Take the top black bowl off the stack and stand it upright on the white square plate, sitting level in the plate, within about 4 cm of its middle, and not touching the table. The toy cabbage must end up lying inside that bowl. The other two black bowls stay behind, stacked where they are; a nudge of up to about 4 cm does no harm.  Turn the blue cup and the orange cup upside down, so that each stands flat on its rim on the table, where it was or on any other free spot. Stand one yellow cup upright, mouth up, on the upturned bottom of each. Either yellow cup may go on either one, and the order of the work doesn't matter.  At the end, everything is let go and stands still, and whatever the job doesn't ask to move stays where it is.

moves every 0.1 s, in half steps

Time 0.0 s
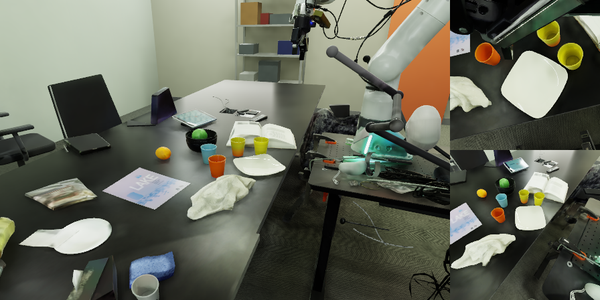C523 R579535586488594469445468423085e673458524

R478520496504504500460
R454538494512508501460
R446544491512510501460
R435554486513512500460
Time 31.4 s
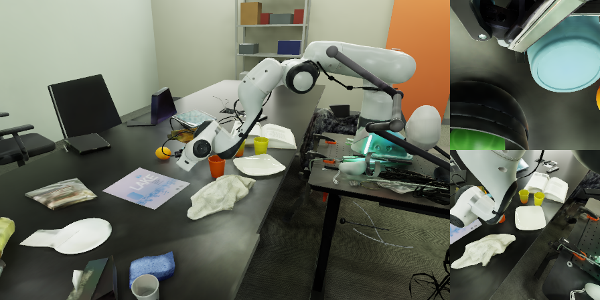C523 R452642579471542586595500532065e566543529

R504502498
R504502498
R504502498
R504502498499500498520
R504502498499500498521
R504502498499500498521
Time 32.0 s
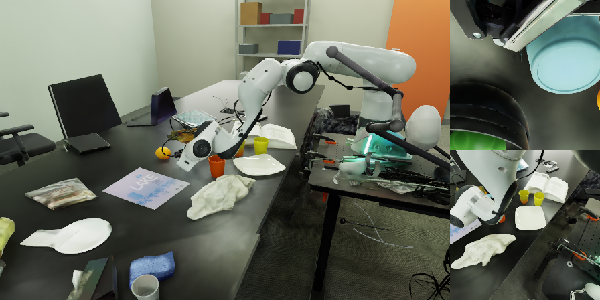C523 R452642579472542586595500531075e566543529

R503500501500500500514
R500496504500498500506
R498494505
R498494505
R498492505
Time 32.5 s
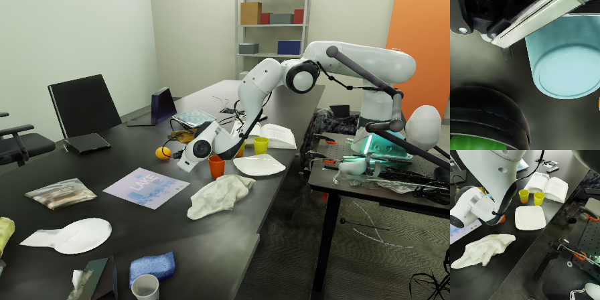C523 R453643579472543586595499531085e566543529

R498492505
R497494504
R496494502
R497496499
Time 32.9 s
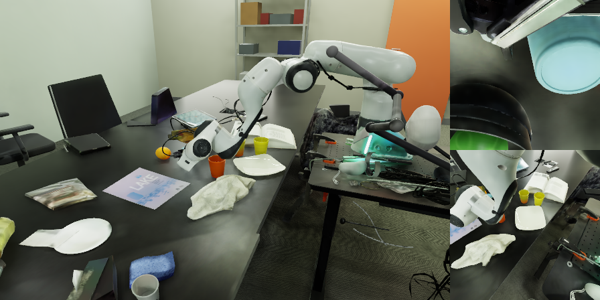C523 R453642579472543586595499531085e565542529

R506486472
R514476448
R517472440
R526464427492502502500
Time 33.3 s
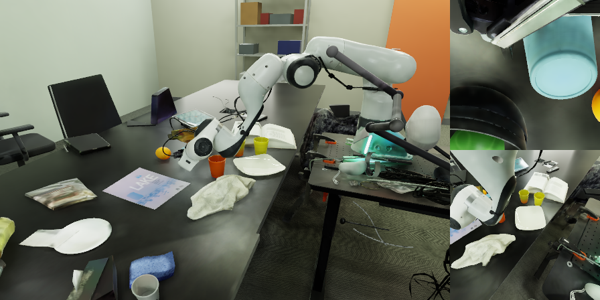C523 R453640575471543585594498533085e565538528

R536458421485506501500
R542460432481510498500
R545466448469514496500
R546476463459516494500
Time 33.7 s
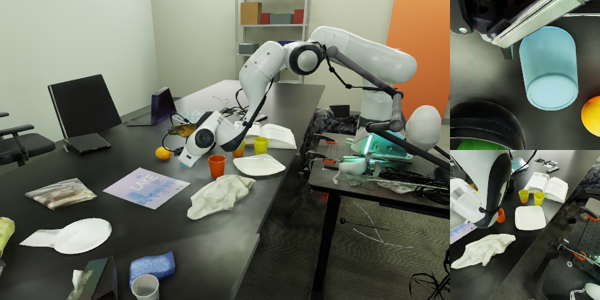C523 R457634564472552581595501532085e566525526

R545486477449518492500
R541492488444516488500
R538494494442514487500
R536496491442514487500
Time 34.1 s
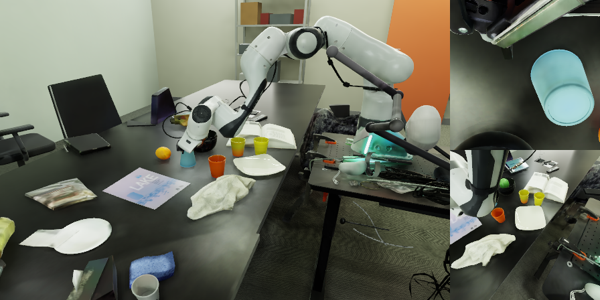C523 R462632562481572566597504524085e568515534

R534498487443514489500
R532498484443514489500
R530498480443512489500
R529498481443512489500
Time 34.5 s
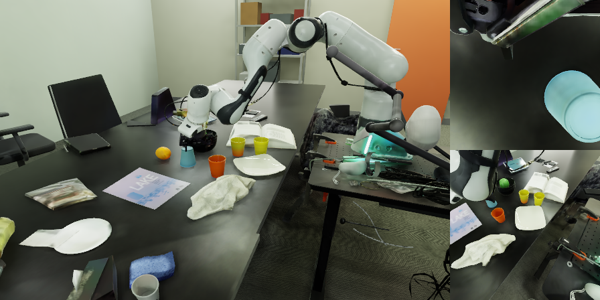C523 R466631561489589545599505516085e571509546

R527498482443512489500
R525498483443512489500
R525498483441512490500
R523498484442512491500
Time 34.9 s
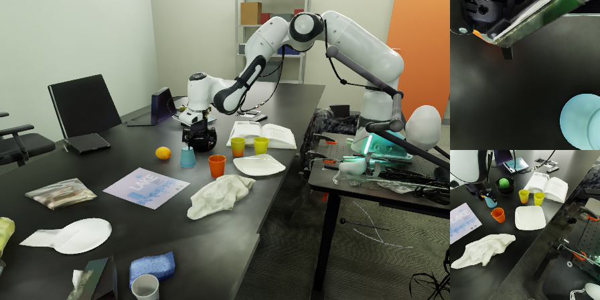C523 R470630559495598519600503509085e575507556

R521498485442514491500
R520500483443514489500
R520502483440514488500
R520504481440512488500
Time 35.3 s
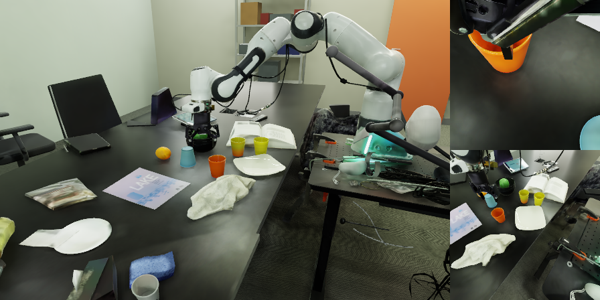C523 R474627557500600493600500503085e580507567

R515506481440512488500
R510504484438514489500
R506504486438514489500
R503502487436514490500
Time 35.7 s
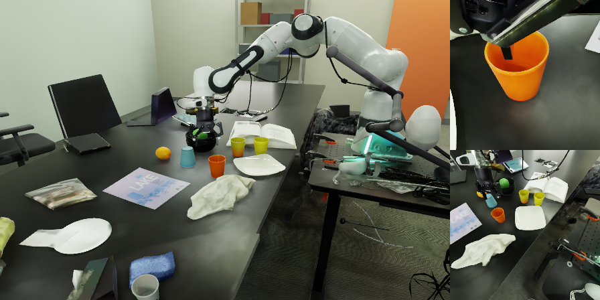C523 R479626555504594467600495497085e583512575

R502502486436514490500
R502504486436514490500
R495506489450510494500
R487512488462508497500
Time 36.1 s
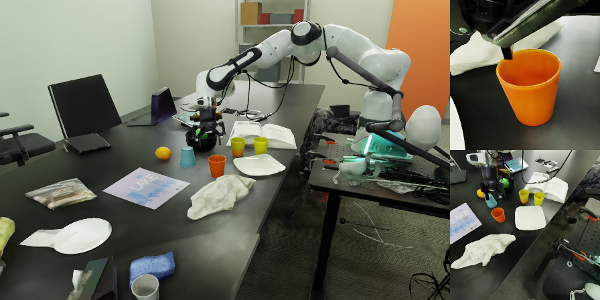C523 R482626554506584445599489494085e586519581

R487514487472506498500
R487514482477504498500
R489514483479504497500
R490512489481504498500
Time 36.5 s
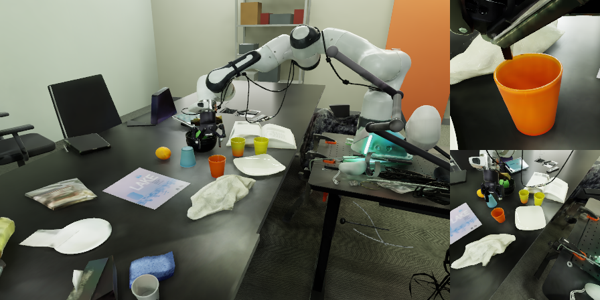C523 R482627551506580440599488493085e586523582

R491510496483504497500
R489508501486504498500
R490504503487502500500
R489504505487502500500
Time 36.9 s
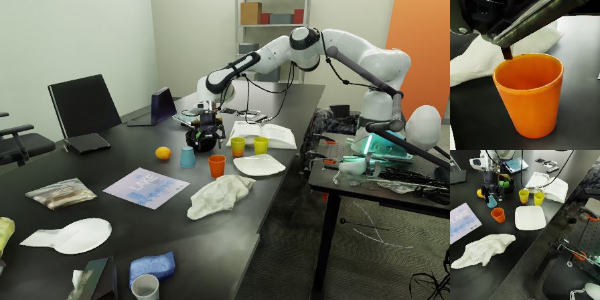C523 R482628550506579438599487493085e585524582

R491504505488502499500
R491504505488502499500
R488504508491504500500
R486502512494504501500
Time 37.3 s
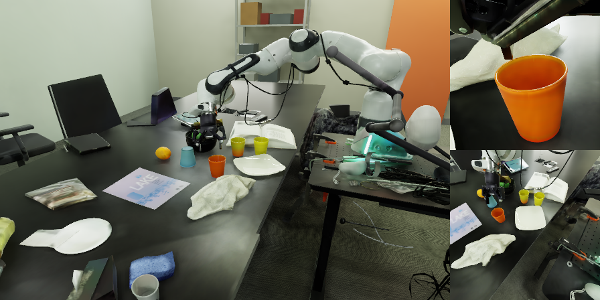C523 R482629549506575435599486494085e585526582

R486498512
R488494511
R492494506
R496496502
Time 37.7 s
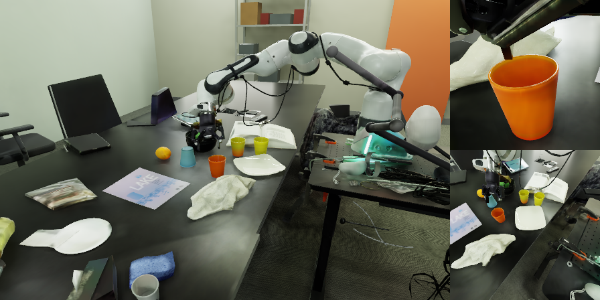C523 R480628551505575433599487492085e585528582

hold
hold
R504502500
R504502503
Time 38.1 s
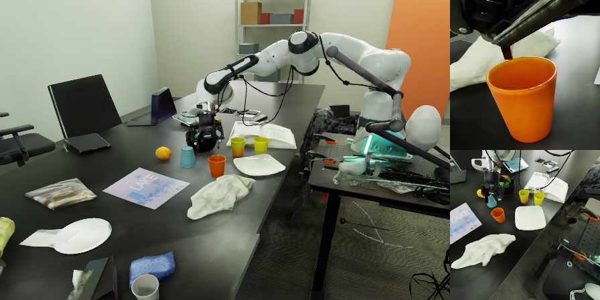C523 R480628550505575434599487493085e584528582

R504502504
R504502504
R504502504
R504500503
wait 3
